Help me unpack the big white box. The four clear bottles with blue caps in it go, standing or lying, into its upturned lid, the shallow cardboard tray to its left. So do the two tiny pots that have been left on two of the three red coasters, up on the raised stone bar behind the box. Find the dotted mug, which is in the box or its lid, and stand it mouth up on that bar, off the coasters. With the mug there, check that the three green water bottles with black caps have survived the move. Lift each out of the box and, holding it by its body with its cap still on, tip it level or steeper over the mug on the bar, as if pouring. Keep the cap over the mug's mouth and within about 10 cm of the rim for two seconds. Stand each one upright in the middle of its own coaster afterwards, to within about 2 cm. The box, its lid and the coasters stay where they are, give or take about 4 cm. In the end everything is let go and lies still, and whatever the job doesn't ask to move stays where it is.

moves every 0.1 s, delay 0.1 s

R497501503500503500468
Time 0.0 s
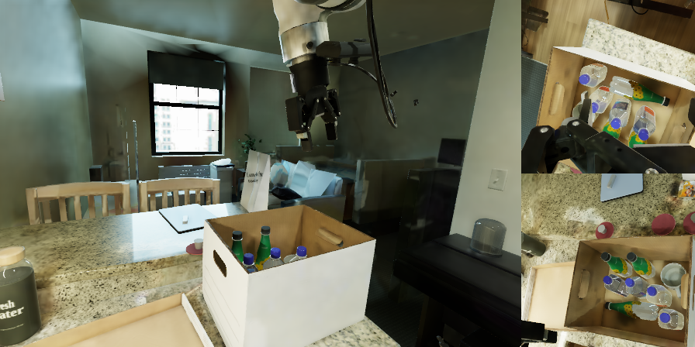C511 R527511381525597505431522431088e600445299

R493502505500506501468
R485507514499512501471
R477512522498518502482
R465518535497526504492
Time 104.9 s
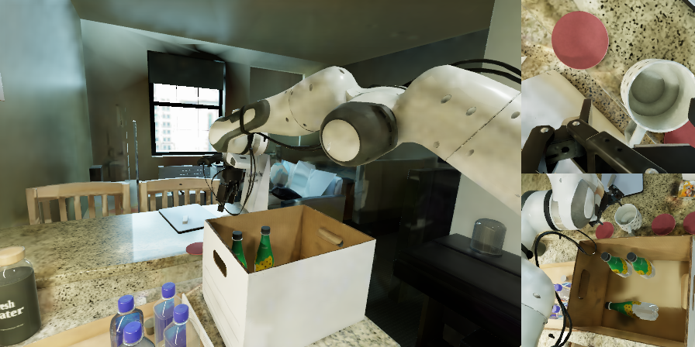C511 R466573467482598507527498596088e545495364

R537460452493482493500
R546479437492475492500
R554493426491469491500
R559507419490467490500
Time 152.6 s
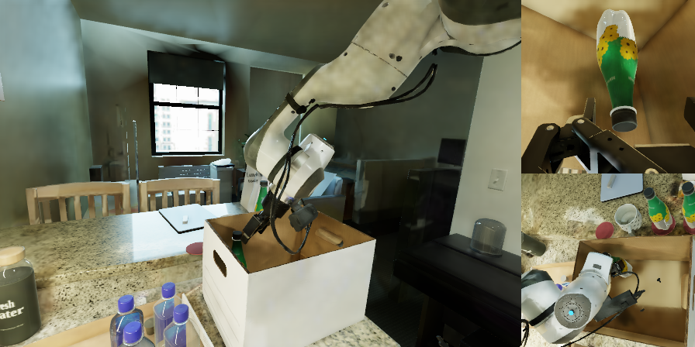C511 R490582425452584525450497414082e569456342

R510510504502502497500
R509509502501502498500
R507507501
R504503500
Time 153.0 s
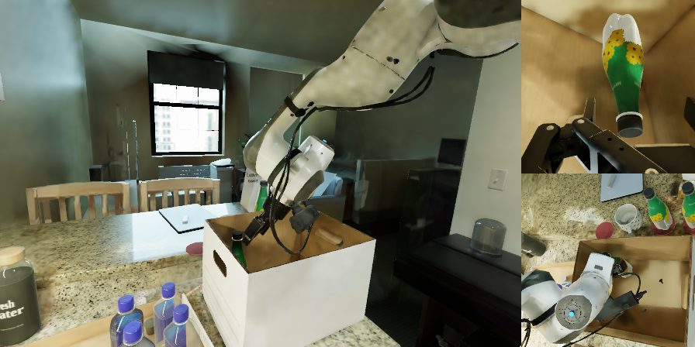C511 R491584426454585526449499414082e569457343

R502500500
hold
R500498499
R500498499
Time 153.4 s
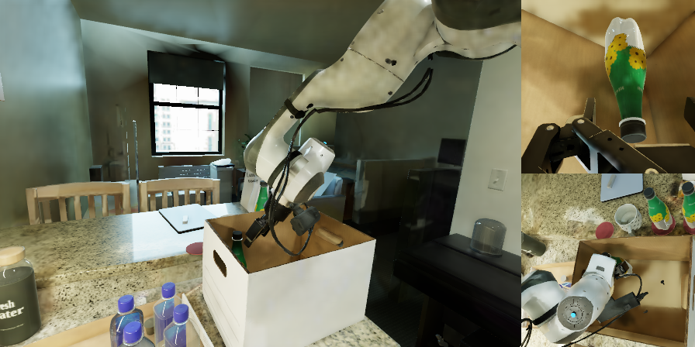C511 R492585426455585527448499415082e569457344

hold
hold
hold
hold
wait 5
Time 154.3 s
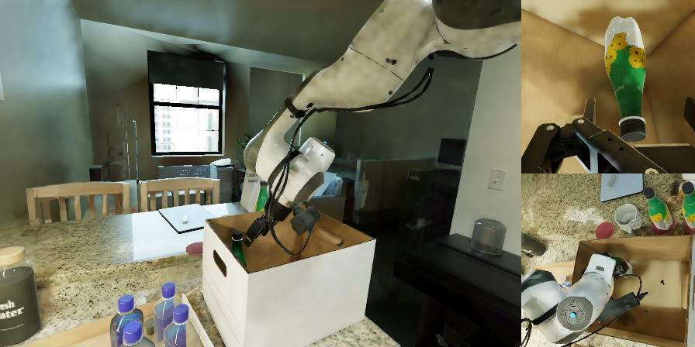C511 R492585426455585527448499415082e569457343

hold
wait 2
R496508501
R492516504
R483531509
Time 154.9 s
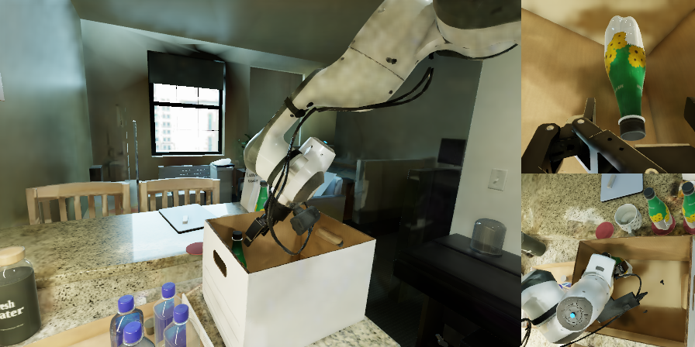C511 R492585426454585527448499414082e568457344

R475544516
R471553522
R469557525
R472553525
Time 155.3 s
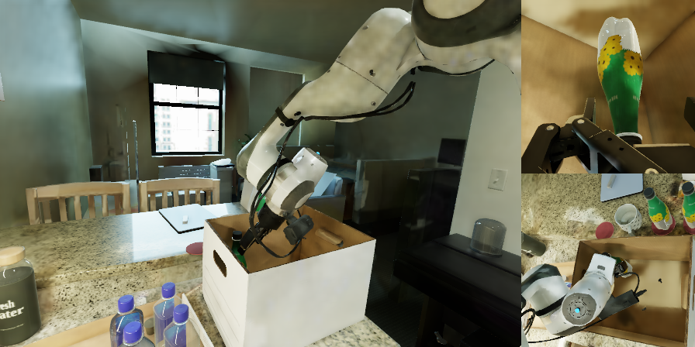C511 R487593426454585525449498414082e565463350

R474548525
R479538522
R482531519
R487521515
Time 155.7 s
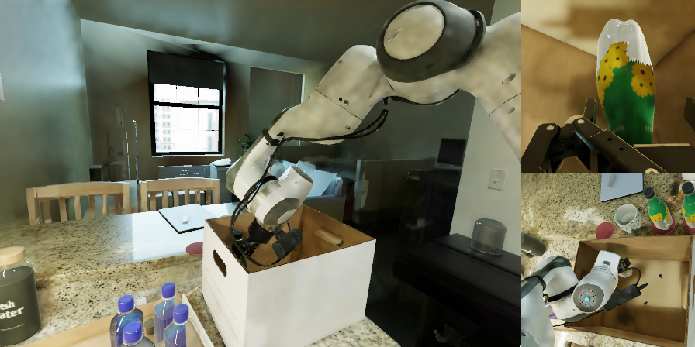C511 R482604430454585525449498414082e559472358

R491514512
R494509510
R496507508
R497507507
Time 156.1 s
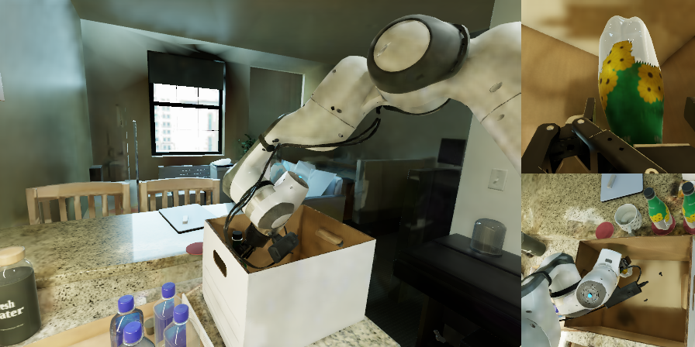C511 R479607432454585525449498414082e558476361

R497507505
R498506503
R499504502
hold
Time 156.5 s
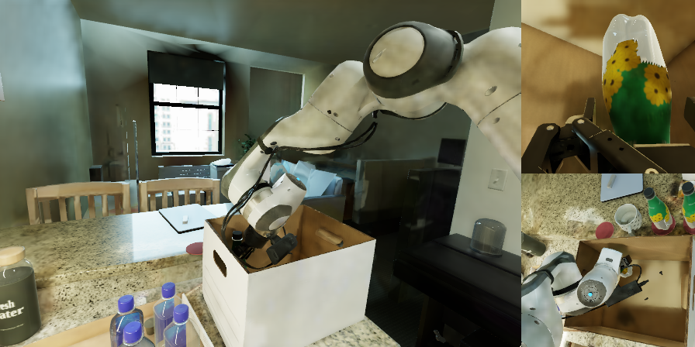C511 R479609433454585527448499415082e557478362

hold
R500498499
R500498499
R500498498
R501498499
R501498499
R501498499
R501498499
R501498499
R501498499
R501498499
R501499499
R501499498
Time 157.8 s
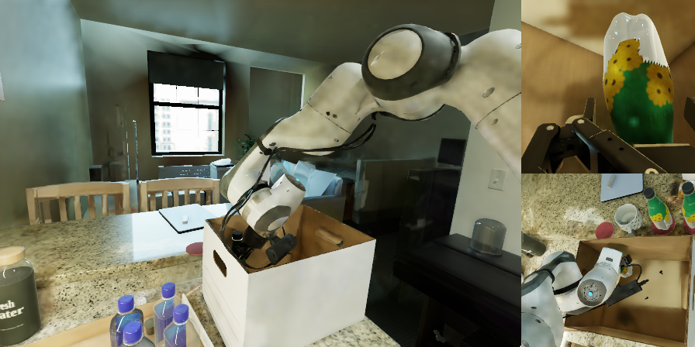C511 R478609434454585527448499415082e557479363

R501500498
R501500498
R501500498
R501500498500500499460
R501500498500500499460
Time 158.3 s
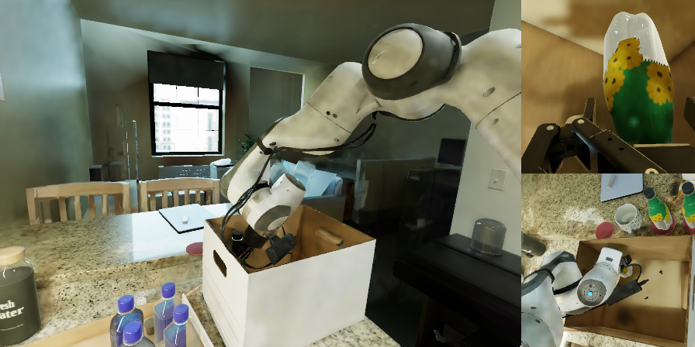C511 R478609434454585527448499415081e557478362

R501500499500500499460
R501500499500500500460
R500501499500500500460
R500501500500500500460
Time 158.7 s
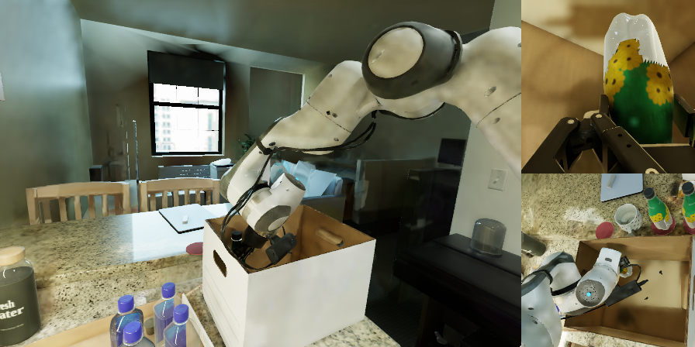C511 R478609434455585527448500414059e556478362

R500501500500500500460
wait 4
R500497500
R501492500
R504480500500499499490
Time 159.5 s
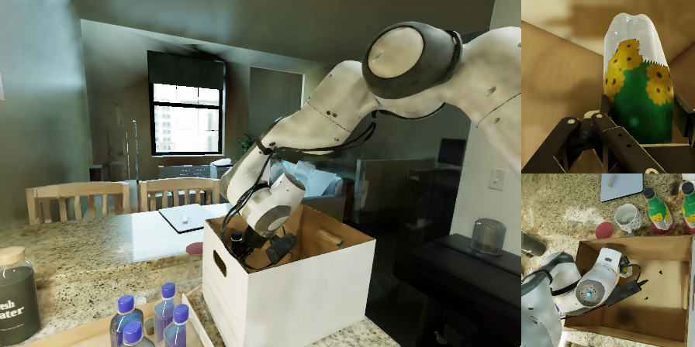C511 R478609434455585527448500414059e556478361

R508467500501498497490
R513447499502496495490
R516429497503494493490
R523415493504493490490
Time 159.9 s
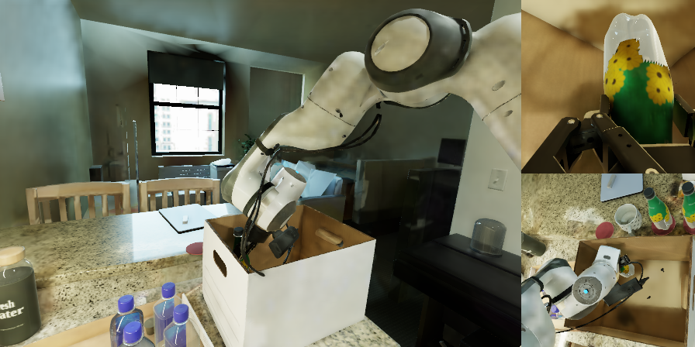C511 R481604435459587528451504413059e556473355

R531408490504492488490
R537406487504492487490
R541408486504491486490
R540413489504491485490
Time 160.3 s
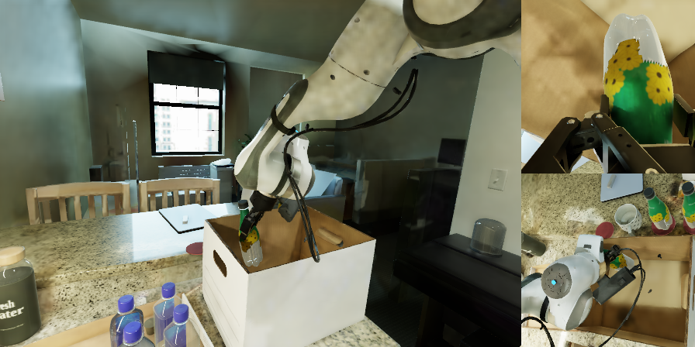C511 R489580436469590530462517409059e561459339

R538417492504490485490
R528424500505489483490
R519430509506488482490
R505440522508486478490
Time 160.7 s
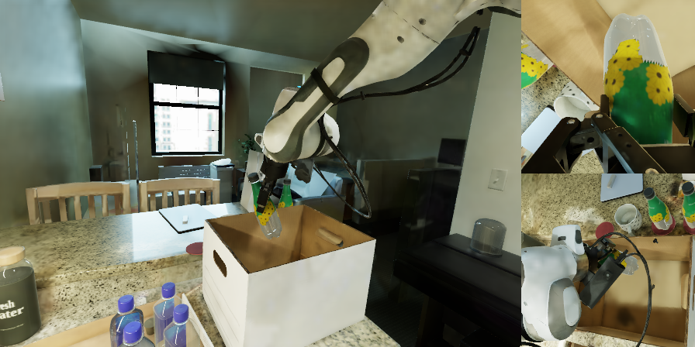C511 R499558434482593533478528407059e575450329

R493446535510484475490
R482453547512483472490
R474458556513481470490
R470462562514480468490
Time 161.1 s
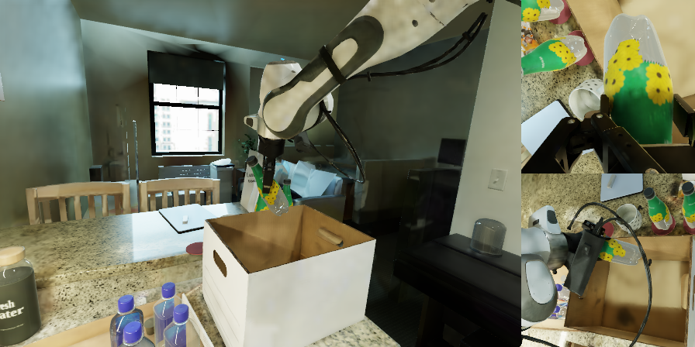C511 R501546438495593537498537407059e578449328

R467464564515479466490
R465464565516479465490
R465462564516479465490
R466466564516480466490e445546526
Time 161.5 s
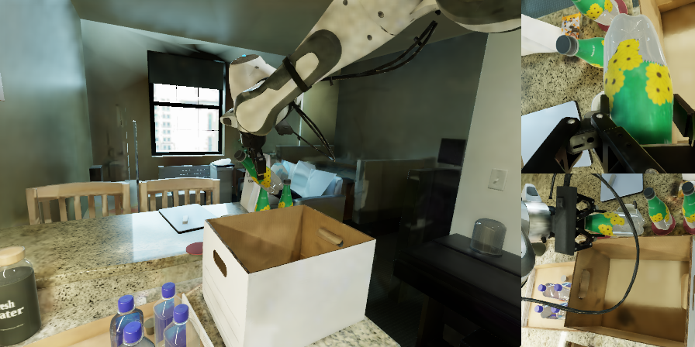C511 R495538452512586549529544415059e563455332

R468470565516480466490e450548529
R472485566515480466490
R475497566515480466490
R477516566515480466490
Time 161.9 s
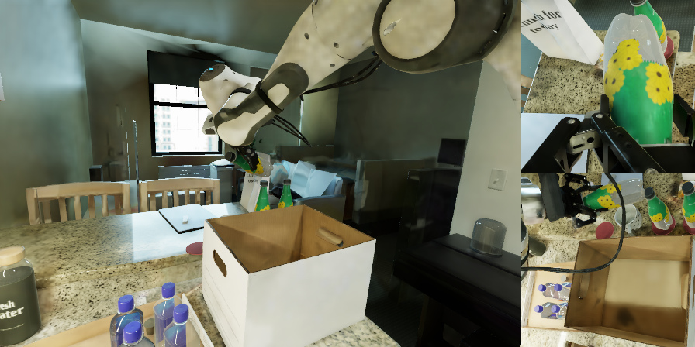C511 R486534468527570566564539433059e549467338

R476530565516479466490
R474541565516479468490
R475545564516479468490
R475542559515480472490
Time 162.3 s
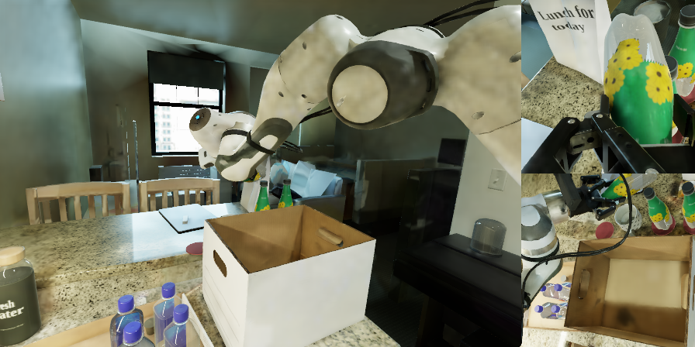C511 R484549483532553579585521451059e539482345

R475537553514482475490
R476525543513485481490
R476515535511488485490
R477502526509491490490
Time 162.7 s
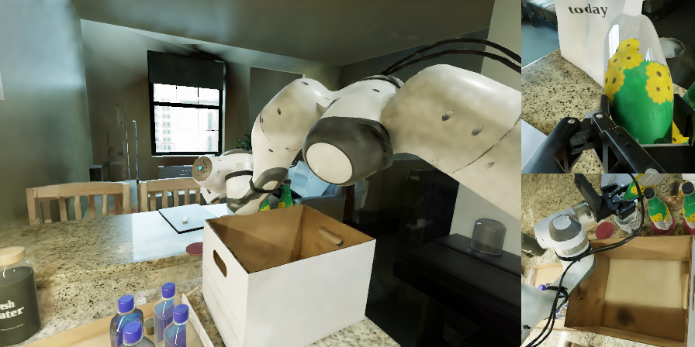C511 R482567495530540587594504466059e533499352

R479492519508494494490
R481484515507495497490
R483479513506496498490
R485478512506497498490
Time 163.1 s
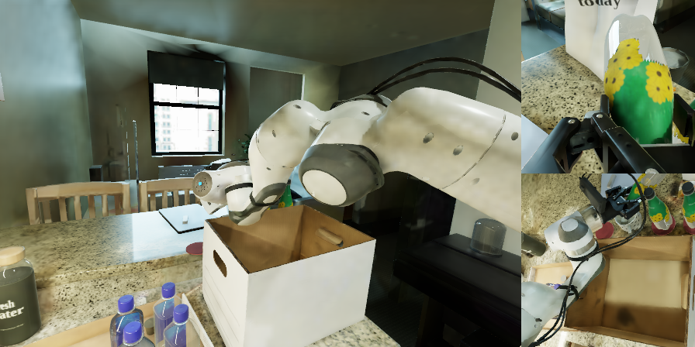C511 R481573497528536589595500470059e532506354

R486478511506497498490
R487479511505497498490
R488480511505498498490
R488483509505498498490
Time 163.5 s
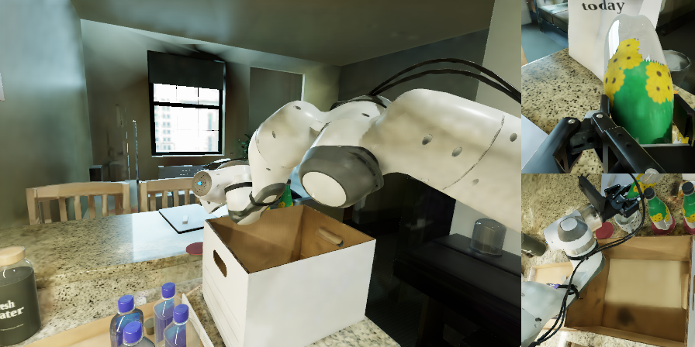C511 R480571498528535590596500471059e532507355

R490486506504498499490
R492490503
R495494501
R498496500
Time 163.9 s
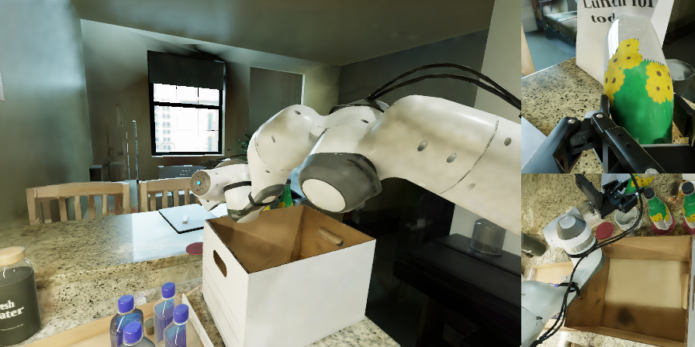C511 R477568500526531591596499473059e532509355

R501498499
R503499499
R503500499
R502500499
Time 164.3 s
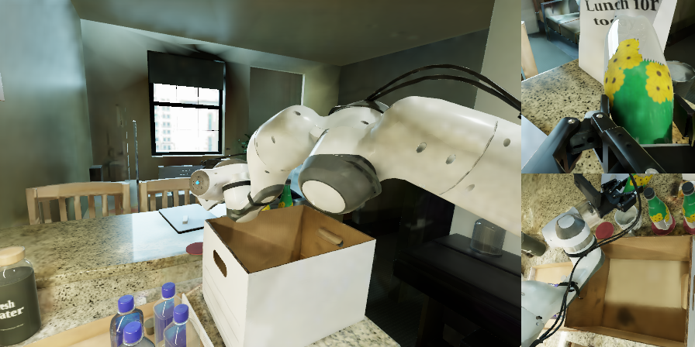C511 R476567501526531592596500473059e532509355

R502500499
hold
hold
hold
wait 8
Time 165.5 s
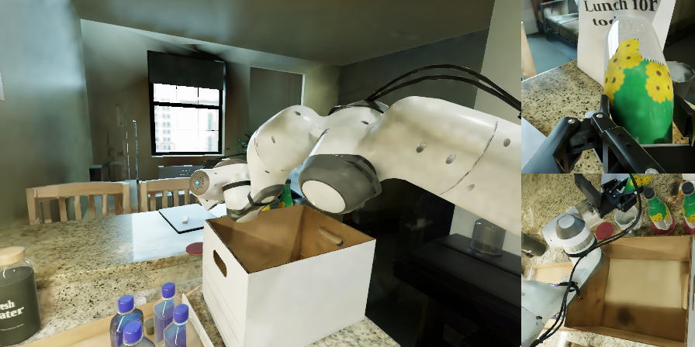C511 R477567501526530592596499473059e532509355

hold
hold
hold
hold
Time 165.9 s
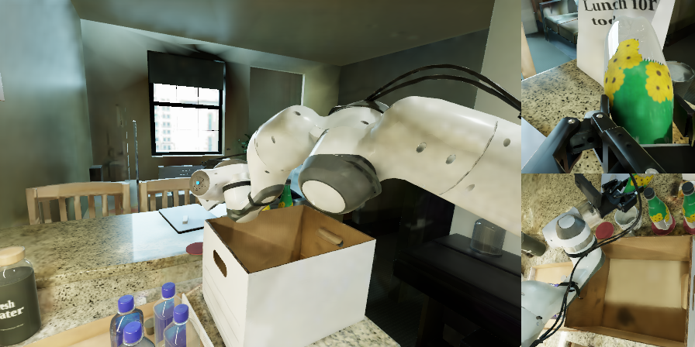C511 R477567501526530592596499473059e532509355

hold
hold
hold
R499501498
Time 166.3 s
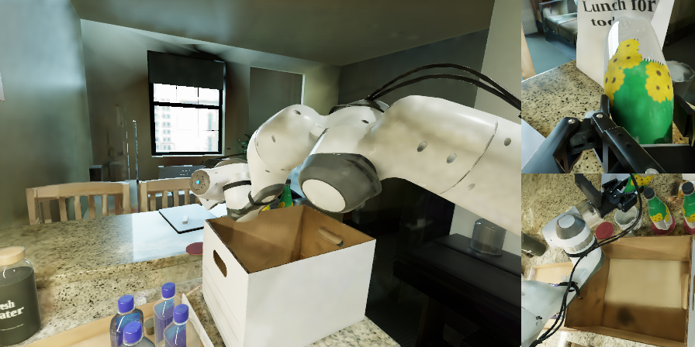C511 R477567501526531591596499472059e532509355

R499501498
R498501499
R499501499
hold
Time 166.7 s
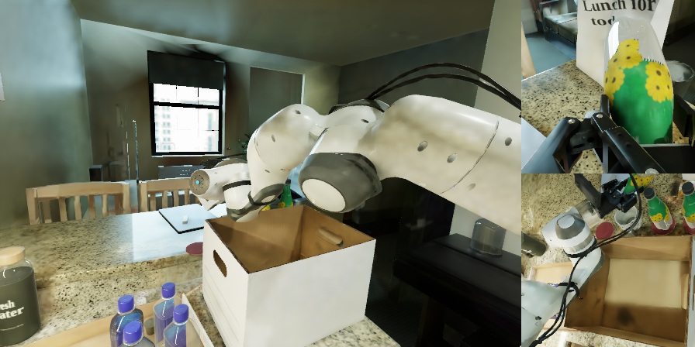C511 R477567500526531591596499472059e532509355

hold
hold
hold
R499497499499501501490
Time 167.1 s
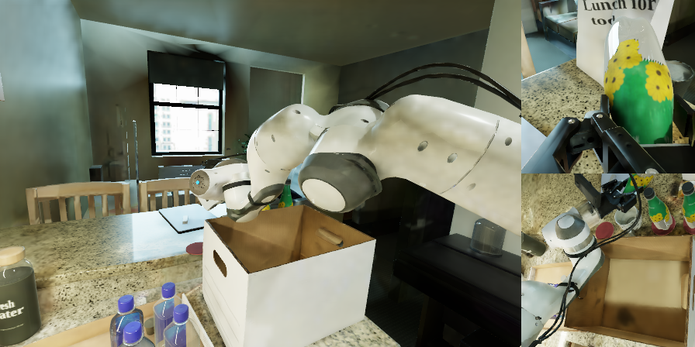C511 R477567500526531591596499473059e532508355

R499495498498501502490
R497491492494503505490
R497489487491505508490
R493487477485508513490
R490487469480510517490
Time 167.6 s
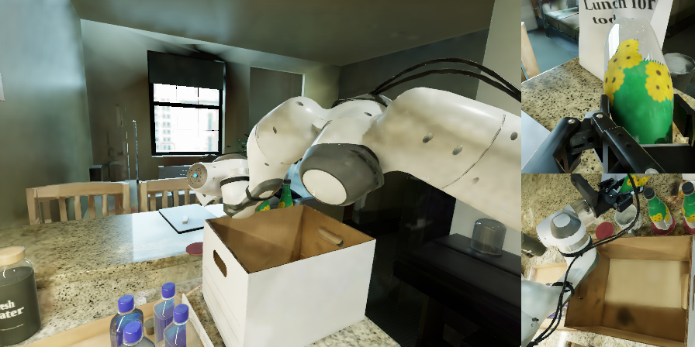C511 R475564498526536590595504470059e533505354

R484488459475511520490
R479489453472512523490
R476491449470512524490
R473492448470512525490
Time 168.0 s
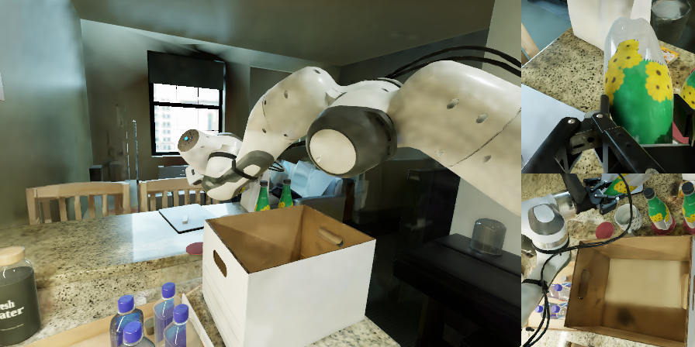C511 R469560485526560576589516457059e536496353

R471493449470512525490
R470493451471512525490
R470496456471512525490
R470498460471512526490
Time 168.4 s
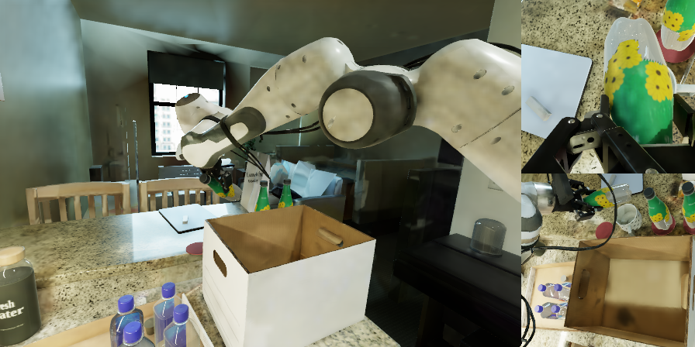C511 R461556468516584552576523440059e540489353

R472503469471512527490
R474507477471513527490
R478513487471514527490
R479518494471514527490
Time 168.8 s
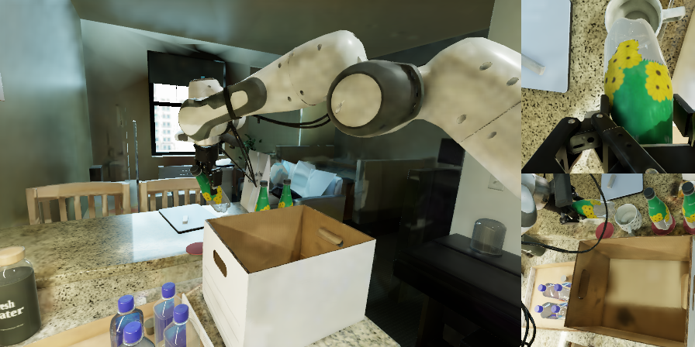C511 R453556456497597525562522424059e543487357

R479522501472515528490
R478526505472515528490
R478528507474514527490
R477528508476513526490
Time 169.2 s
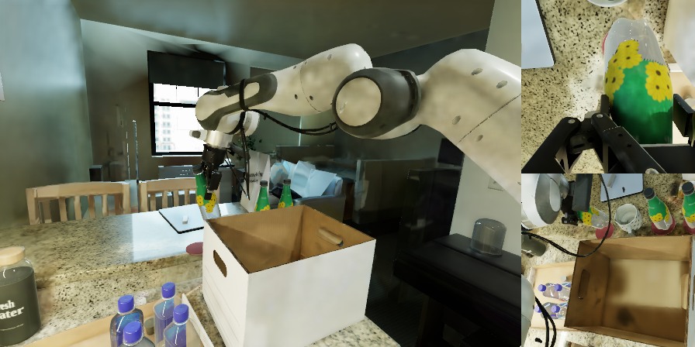C511 R450560453475597500546512412059e548490364

R478527510480511522490
R479527511484510519490
R482525512490507515490
R484524511494505512490
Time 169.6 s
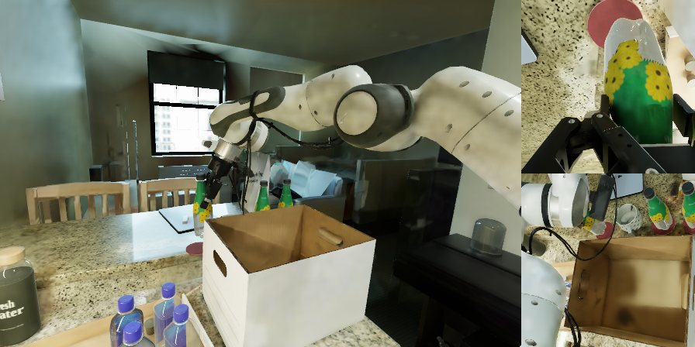C511 R447568452459590484536500407058e551496370

R486520511497503510490
R488517510498502508490
R490515511499502507490
R492513511499502507490
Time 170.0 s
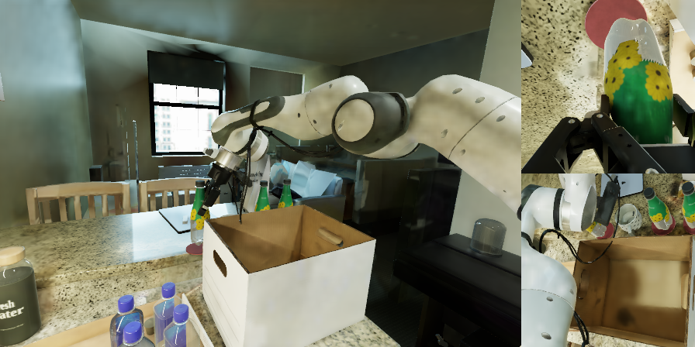C511 R446573452455588483534498406058e552499372

R492512511499502507490
R493513511499501507490
R493512511499501506490
R493512511499501506490
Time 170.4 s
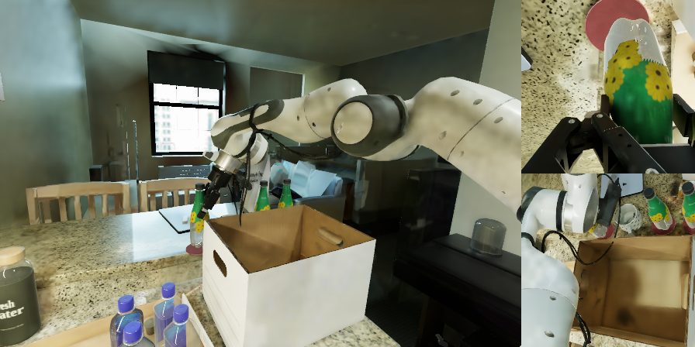C511 R445576452455588483533498406058e551500372

R493510511499502506490
R493508511499502507490
R492506512499502507490
R493505511499502507490
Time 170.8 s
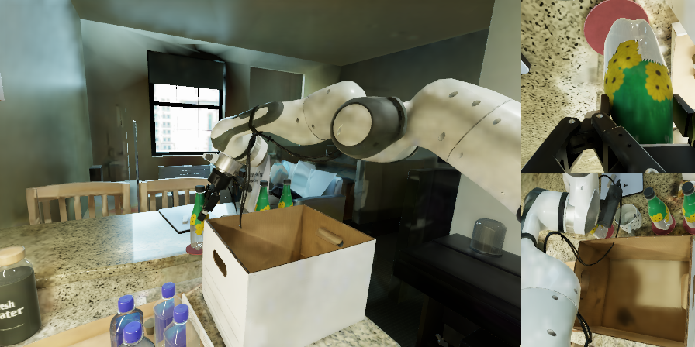C511 R445578452455588482533498406058e551501372

R493505511499501506490
R493505511499501506490
R494505510500501505490
R495504508500501504490
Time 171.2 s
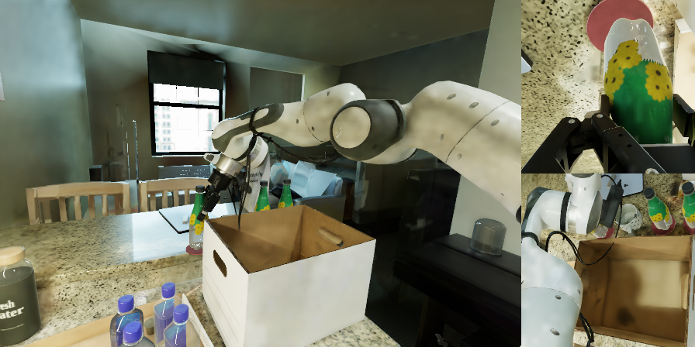C511 R445578453452586482533499406058e551502373

R496502504
R497499501
R498498500
hold
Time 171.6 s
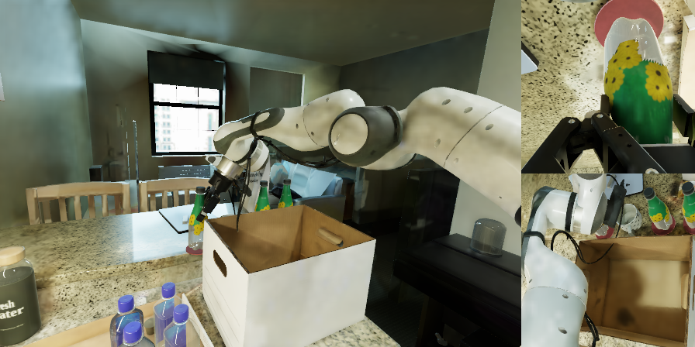C511 R444579455449585482532499405058e551505374

hold
R501500498
R501501498
R501501498
R501500498500500499524
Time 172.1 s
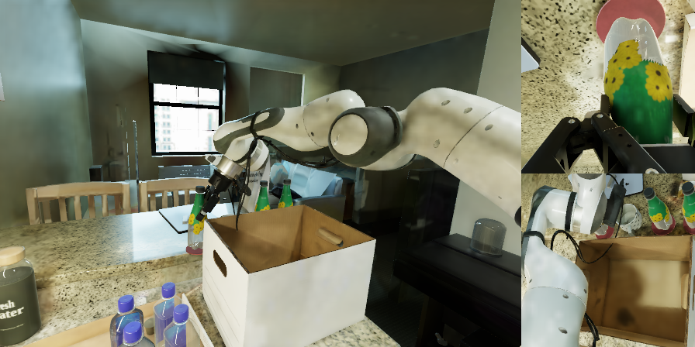C511 R443579455449584483532500405058e551505374

R502500498500500499524
R502500498500500499524
R503500499500500499516
R505499499500500499507
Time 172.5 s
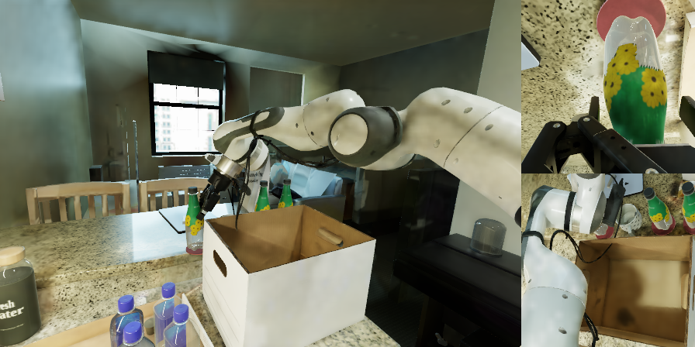C511 R443578455449584483532500405079e551505374

R508497500
R514487501
R520479503
R527468505
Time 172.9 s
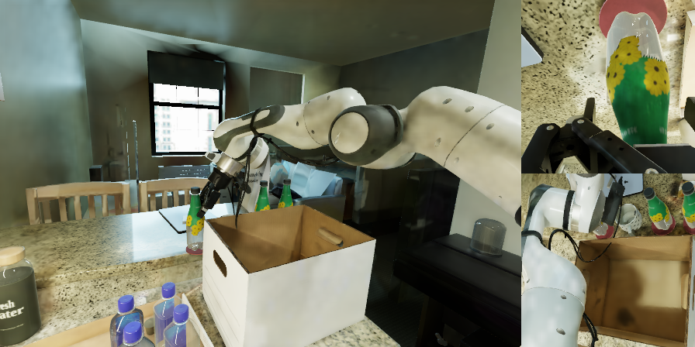C511 R443576456448584484532501405082e552503374

R533462504
R535458502498499497500
R536456500497499497500
R532460499497499497500
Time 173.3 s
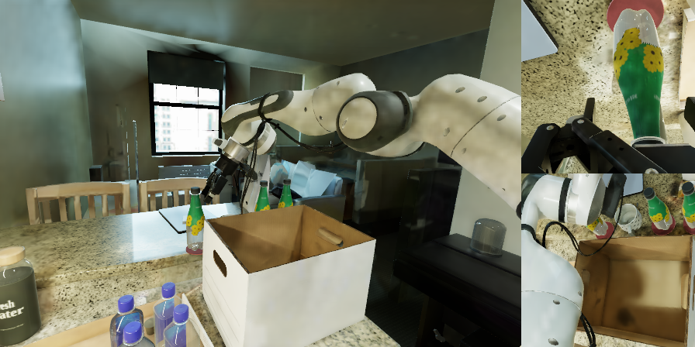C511 R448565460448584485531502405082e554498374

R529466498498499497500
R524477497498500497500
R520486496498500497500
R516496495497500497500
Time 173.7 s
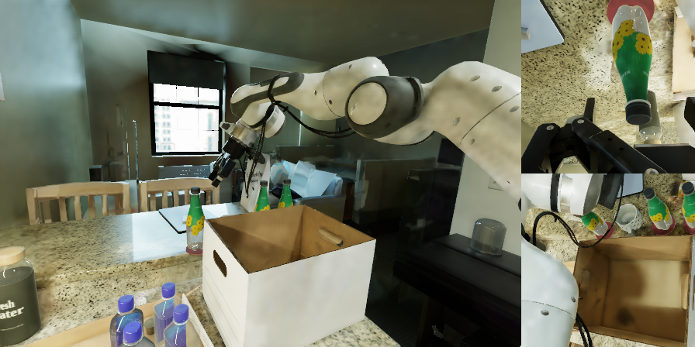C511 R454551461448584485532503405082e558492373

R513502494497500497500
R511505495497500497500
R511506495497501497500
R510505496498501497500
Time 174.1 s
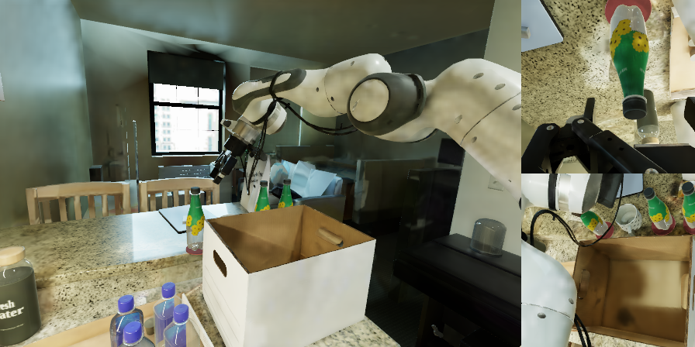C511 R455549461448584484533502406082e559490373

R510505496498501497500
R509504496498501498500
R507502497
R504500497
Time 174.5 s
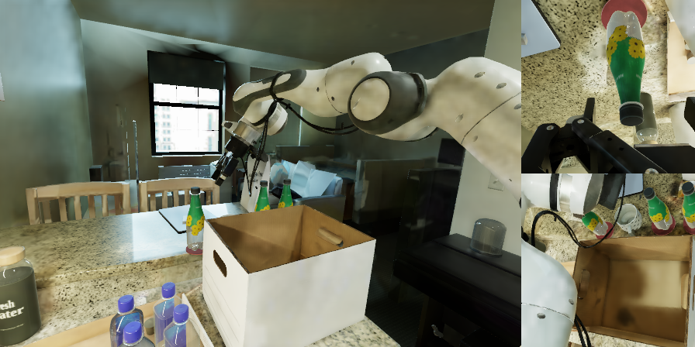C511 R457551460450585483532500405082e559490372

R502499498
hold
hold
hold
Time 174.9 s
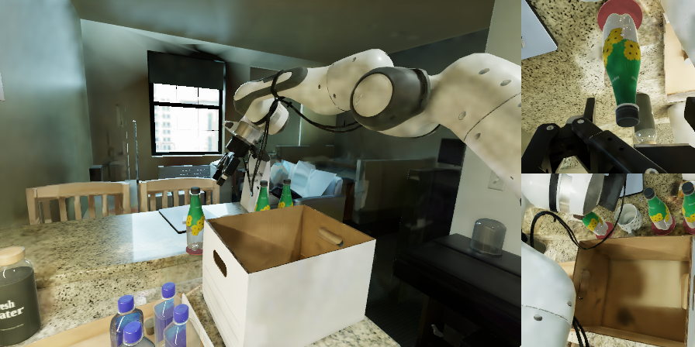C511 R458550460450585483532499405082e560488372

R498501502
R498500502
R498500502
R498500502
R498500502
R498500502
R498500502
R498500502
R498500502
R498500502
R498500502
R498500502
R499501502
R499501501
